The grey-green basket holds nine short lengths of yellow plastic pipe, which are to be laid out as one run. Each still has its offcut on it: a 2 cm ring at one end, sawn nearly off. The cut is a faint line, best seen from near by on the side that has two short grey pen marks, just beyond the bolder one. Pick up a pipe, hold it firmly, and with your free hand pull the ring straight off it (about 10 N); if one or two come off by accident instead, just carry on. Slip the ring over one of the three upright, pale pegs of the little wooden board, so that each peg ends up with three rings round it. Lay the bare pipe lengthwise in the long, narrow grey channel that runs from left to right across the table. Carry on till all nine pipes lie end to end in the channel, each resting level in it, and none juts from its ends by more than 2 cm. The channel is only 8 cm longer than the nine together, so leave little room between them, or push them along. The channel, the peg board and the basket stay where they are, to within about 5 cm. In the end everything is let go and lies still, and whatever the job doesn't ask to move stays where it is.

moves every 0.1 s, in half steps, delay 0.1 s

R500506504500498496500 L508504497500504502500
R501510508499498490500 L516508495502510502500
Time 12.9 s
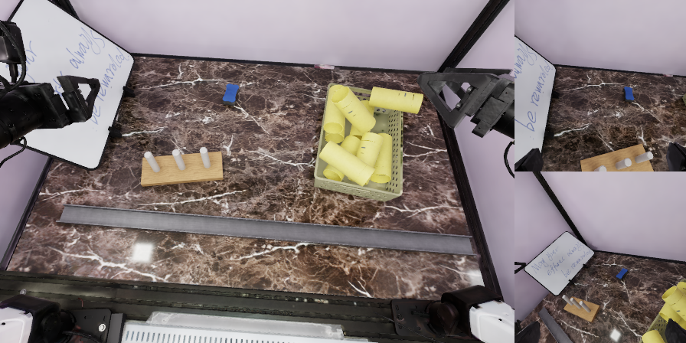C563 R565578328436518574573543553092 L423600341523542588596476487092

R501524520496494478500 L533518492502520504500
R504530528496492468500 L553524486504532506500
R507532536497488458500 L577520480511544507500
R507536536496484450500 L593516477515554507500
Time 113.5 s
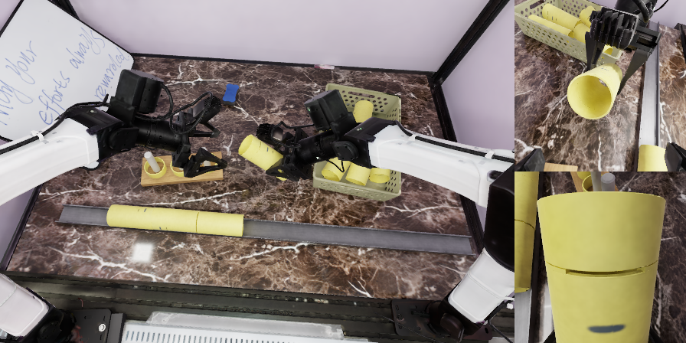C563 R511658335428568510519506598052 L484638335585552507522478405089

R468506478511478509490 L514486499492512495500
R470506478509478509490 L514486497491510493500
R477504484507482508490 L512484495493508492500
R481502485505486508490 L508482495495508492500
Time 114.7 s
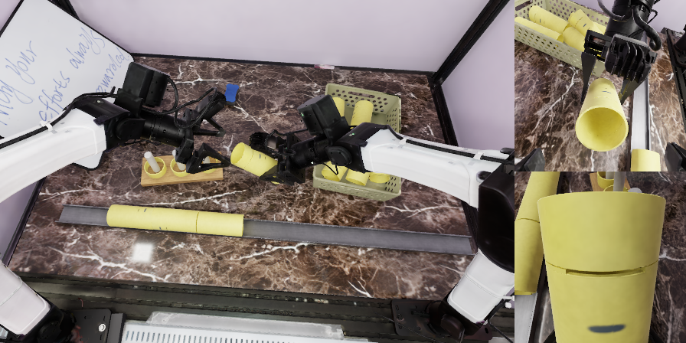C563 R507658332424565505508501600052 L487637335587550500516473405089

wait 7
L502504502
L506508502
L514514501
L522520500
L530524498500500498500
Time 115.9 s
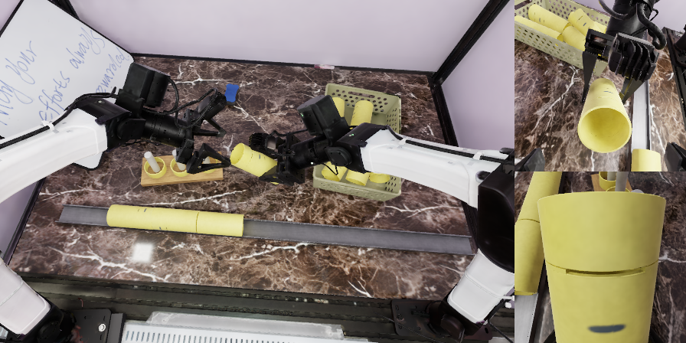C563 R507658332424565505508501600052 L487638335587550501516473405089

L532528498
L531528492
L525526490
L519524491
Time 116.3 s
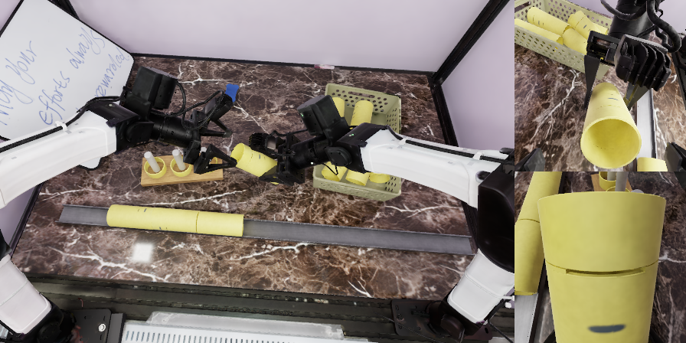C563 R507658332424565505508501600052 L491639336588548500514474405089

L517528491
L519532491
L517534489496498504500
L515534489496498504500
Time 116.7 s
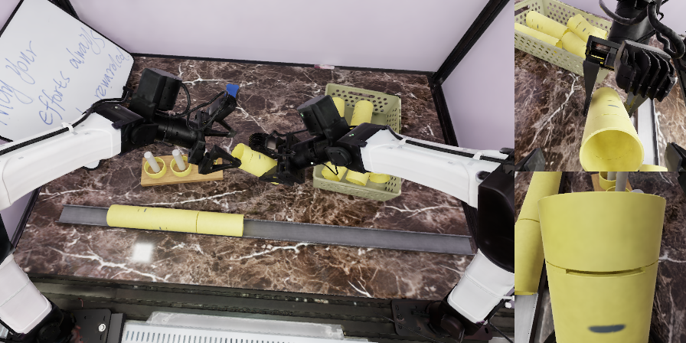C563 R507658332424565505508501600052 L493640336588547500514474404089

L513530489496496504500
L511528489496496506500
L509526489496496506500
L507524489496496506500
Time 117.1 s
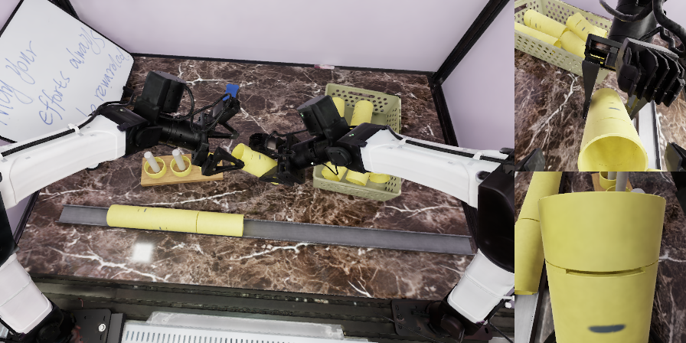C563 R507658332424565505508502600052 L494642336588547500514474404089

L505522492496496504500
L503522490496496504500
L503522490
L503520490
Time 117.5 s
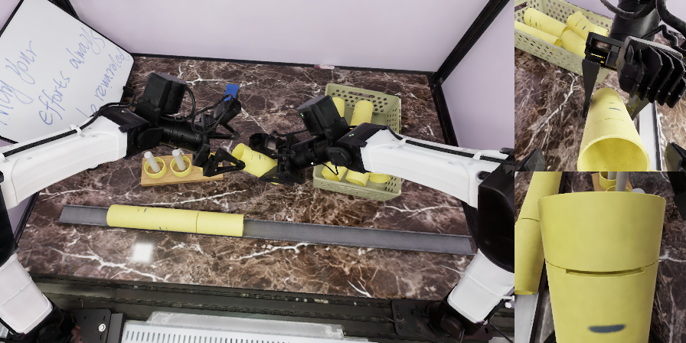C563 R507658332424565505508502600052 L494643335588548500515473405089

L504510496
hold
hold
hold
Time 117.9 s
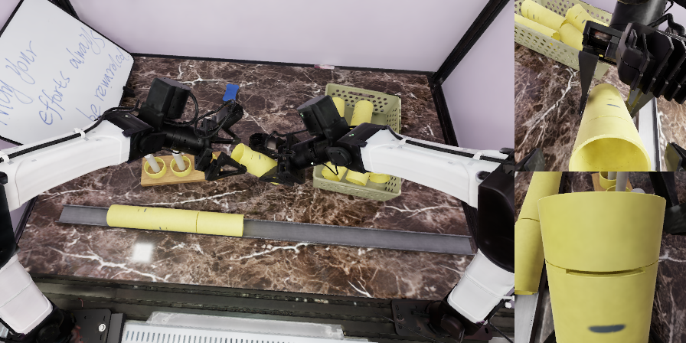C563 R507658332424565505508502600052 L495644335587549501516473405089

hold
hold
L498500498500502500460
L498500498500502500460
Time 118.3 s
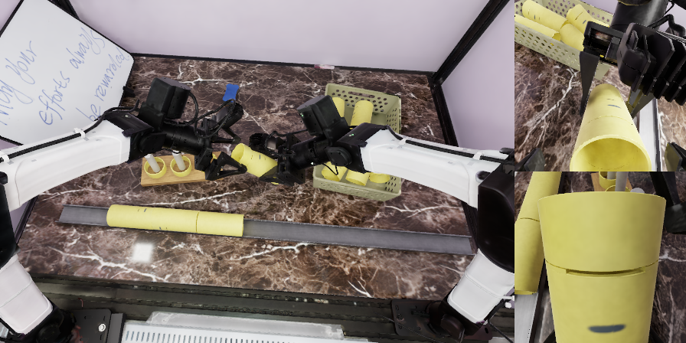C563 R507658332424565505508501600052 L495644335587549501516473405076

L498500498500502500460
L496500502500500500460
L496500502500500500460
L496500502500500500460
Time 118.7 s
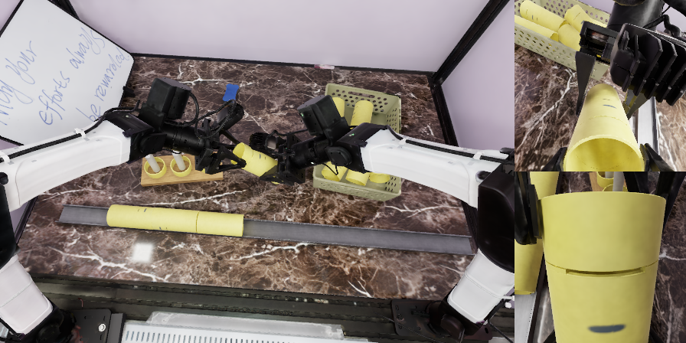C563 R507659333424565506509501600052 L495644334587549500516473405051

L498500500500500500460
R500502496 L494496500
R502502496 L490494499
R508506497 L480484499
R512510495 L468476500
R518516495 L454464501
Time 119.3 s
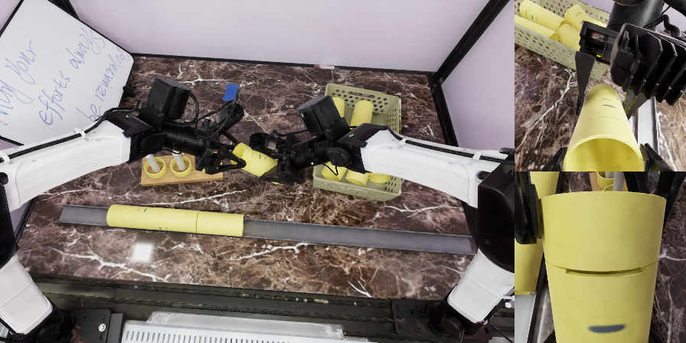C563 R507659332424565506508501600052 L495645334587549500515473405051

R522518492 L442450504
R530520494 L430438509
R540524495496502494490 L421428514
R549524490493506484490 L409430521507494508490
